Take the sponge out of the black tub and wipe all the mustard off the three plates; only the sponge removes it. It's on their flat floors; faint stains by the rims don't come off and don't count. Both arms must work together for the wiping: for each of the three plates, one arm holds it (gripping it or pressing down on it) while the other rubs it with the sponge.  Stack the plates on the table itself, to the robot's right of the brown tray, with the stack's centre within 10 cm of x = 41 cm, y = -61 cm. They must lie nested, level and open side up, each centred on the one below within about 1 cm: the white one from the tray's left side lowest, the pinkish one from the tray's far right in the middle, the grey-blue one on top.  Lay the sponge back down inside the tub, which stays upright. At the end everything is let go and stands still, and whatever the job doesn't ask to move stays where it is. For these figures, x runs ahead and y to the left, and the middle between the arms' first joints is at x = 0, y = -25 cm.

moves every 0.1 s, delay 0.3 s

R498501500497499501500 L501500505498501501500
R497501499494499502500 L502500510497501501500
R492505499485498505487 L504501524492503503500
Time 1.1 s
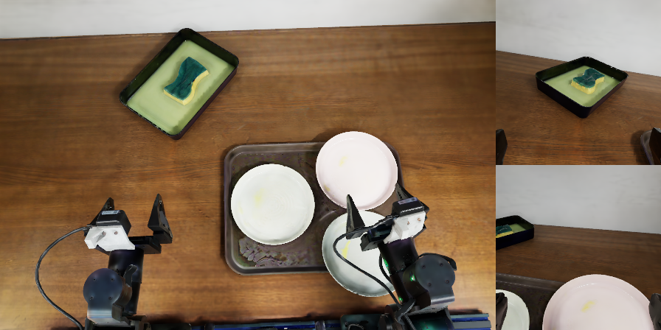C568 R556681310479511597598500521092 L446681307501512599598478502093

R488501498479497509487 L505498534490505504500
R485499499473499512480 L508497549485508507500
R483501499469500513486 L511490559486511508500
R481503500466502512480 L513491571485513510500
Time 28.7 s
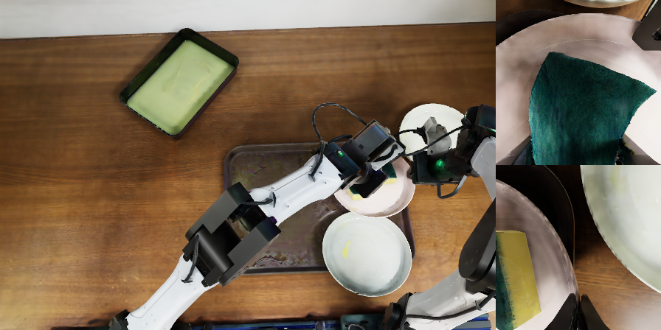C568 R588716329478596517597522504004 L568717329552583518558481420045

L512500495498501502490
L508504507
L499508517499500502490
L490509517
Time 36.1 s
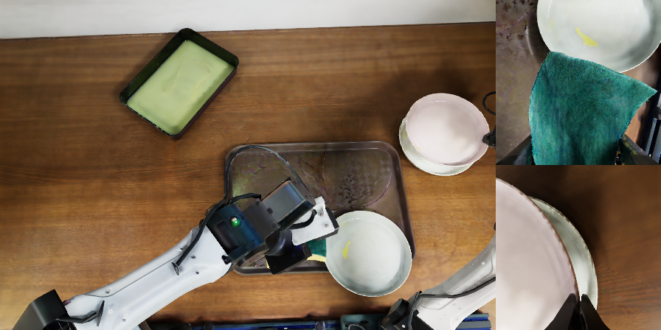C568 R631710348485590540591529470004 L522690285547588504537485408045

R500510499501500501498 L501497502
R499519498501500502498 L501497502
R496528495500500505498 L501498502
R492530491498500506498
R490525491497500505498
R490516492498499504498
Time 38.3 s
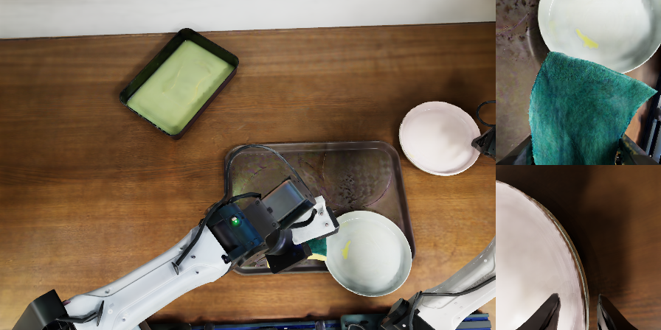C568 R631718347482589543590533470025 L523689286548588505537485408045

R504494501
R507489502
R512471503
R518455503502499497500
R508450492503492496500
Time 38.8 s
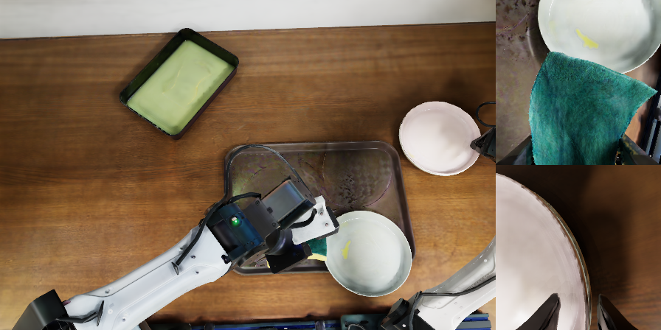C568 R630718346480589541589534470025 L523689286548588505537485408045

R498450484504486495500
R474461471503473496500
R459468466504463496500
R447479459504456496500
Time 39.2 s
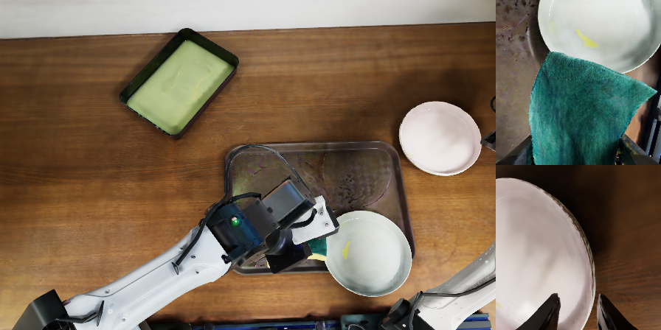C568 R630709343477590536588535469025 L523689286548588505537485408045

R440489454503452498500
R436494454503449499500
R437495453503449498500
R441495453503450498500
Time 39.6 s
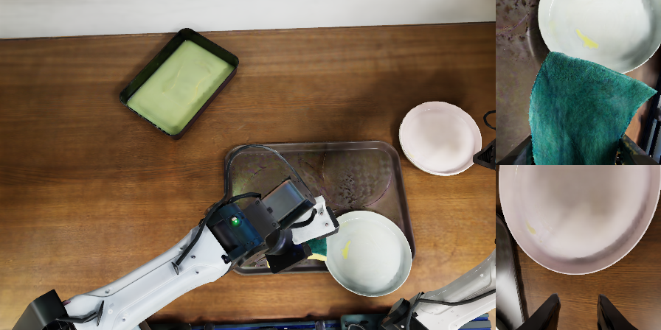C568 R617701329465591524593537496025 L523689286548588505537485408045

R445495454502452498500
R459497465503461498500
R471499474503470498500
R487499485503482499500
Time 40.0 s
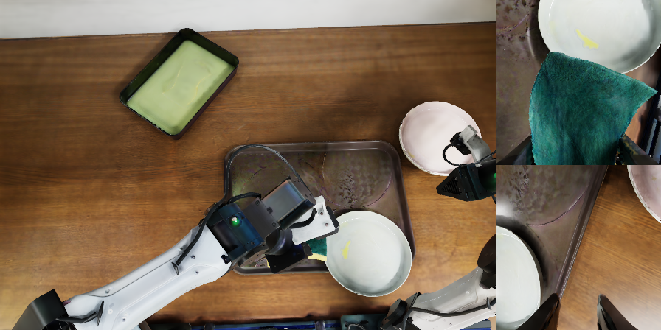C568 R595699313455589503583541538025 L523689286548588505537485408045

R494499491502489499500
R498499496502493499500
R498498497501495499500
R498498497501496499500
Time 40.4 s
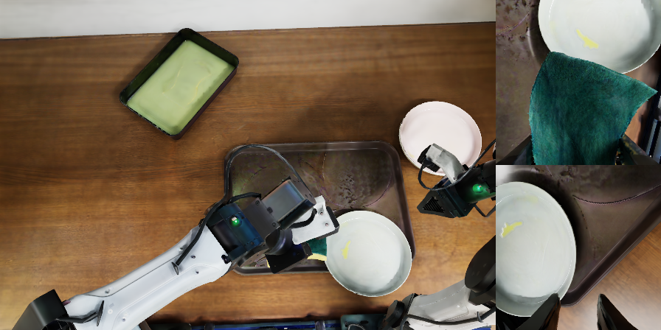C568 R586699305456589491570540559025 L523689286548588505537485408045

R498498498501496499500
R498498498501497499500
R499499499
hold
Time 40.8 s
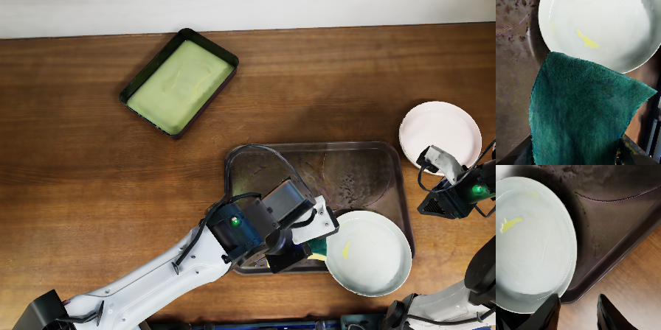C568 R586699305457590491568539562025 L523689286548588505537485408045

hold
hold
R493510497 L509502499
R487520495501500501500 L518503498
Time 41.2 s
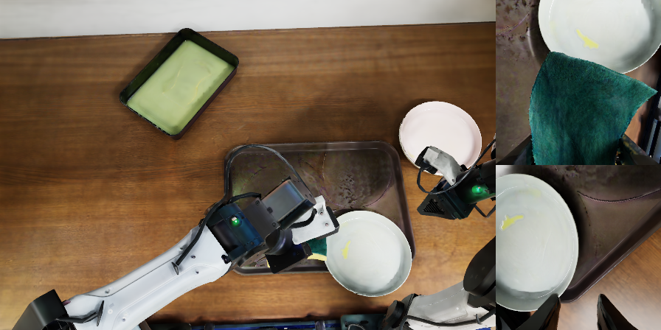C568 R585699304458590490567538563025 L523689286548588505537485408045

R479533494 L541508496501500501490
R474540494502503502500 L559512492
R475536495500504502500 L569516491
R480528497499505503500 L569517492500498503490
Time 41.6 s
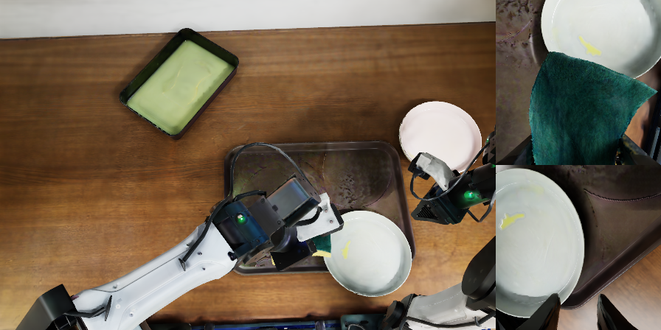C568 R583703302458590489566538565025 L526690287548587506538486408045

R486520502500505502500 L553513494501497502490
R488519503499505502500 L538508496501498501490
R492515505499505502500 L518504497
R494513506498505503500 L508501498
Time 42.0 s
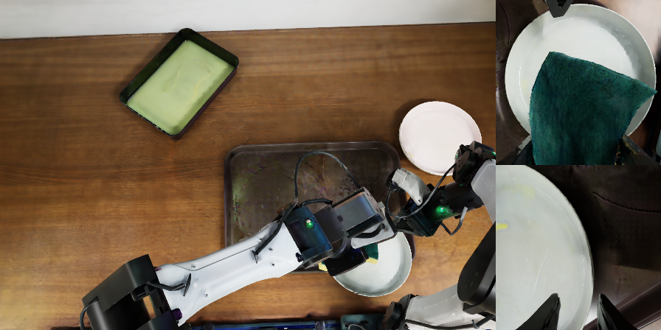C568 R576715300459591490565537567025 L550695285547588505535486407045

R496509505498504503500 L501501497
R496506504498504503500 L501502496
R497504504498503503500 L501501495
R497504504499503503500 L501502495
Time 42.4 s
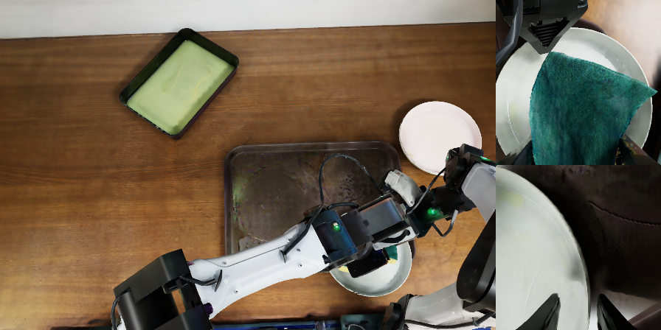C568 R574719301459591491566536566025 L556696285547588507537487408045

R498505505499503502500 L501502496
R498504505499503502500 L500502497
R498503504499503502500 L500501498
R500501504
